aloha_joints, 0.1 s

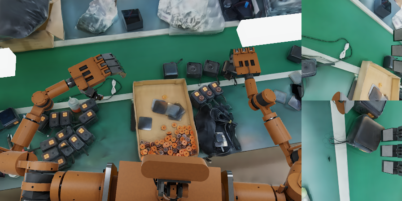R joints 146 -56 -143 -69 -9 22 58, 697 -372 93, -16 0 -99, -67 73 11, 83, tips -129 -42 140, -185 -135 128, -164 -166 126, -139 -192 113. L joints -99 -34 -77 102 -140 -38 -88, 491 315 220, -3 10 -99, 99 -14 -4, 114, tips -133 41 141, -208 171 111, -182 200 110, -153 225 99. Camera -46 55 1355, 39 2 -92, 6 -100 1
[-1.736, -0.602, -1.345, 1.772, -2.442, -0.667, -1.538, 0.95, -0.133, 0.041, 0.141, -0.208, 0.171, 0.111, -0.182, 0.200, 0.110, -0.153, 0.225, 0.099, 2.547, -0.972, -2.490, -1.205, -0.162, 0.386, 1.011, 0.72, -0.129, -0.042, 0.140, -0.185, -0.135, 0.128, -0.164, -0.166, 0.126, -0.139, -0.192, 0.113]

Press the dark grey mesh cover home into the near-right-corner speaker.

[-1.736, -0.602, -1.345, 1.772, -2.442, -0.667, -1.538, 0.94, -0.134, 0.041, 0.141, -0.208, 0.171, 0.111, -0.182, 0.200, 0.110, -0.154, 0.225, 0.099, 2.556, -0.957, -2.508, -1.227, -0.124, 0.402, 0.991, 0.72, -0.129, -0.042, 0.140, -0.185, -0.135, 0.128, -0.165, -0.167, 0.126, -0.139, -0.192, 0.113]
